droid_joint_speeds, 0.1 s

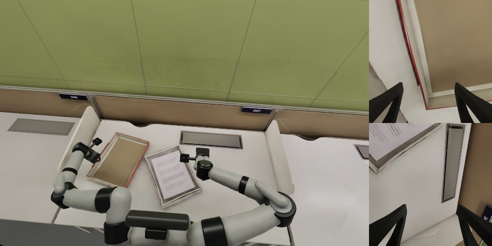R joints -91 69 -85 -141 22 61 -26, 377 -143 343, 52 -1 -85, 85 0 52, 67. L joints -29 69 -26 -78 21 44 -51, 436 532 134, 21 -7 -97, -43 -90 -3, 67. Camera -113 -68 1244, 63 3 -78, 8 -100 2

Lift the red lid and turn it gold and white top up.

[0.01, 0.02, -0.02, 0.00, -0.01, -0.01, 0.00, 0.26, 0.03, -0.25, 0.24, 0.45, -0.02, -0.02, 0.02, 0.26]
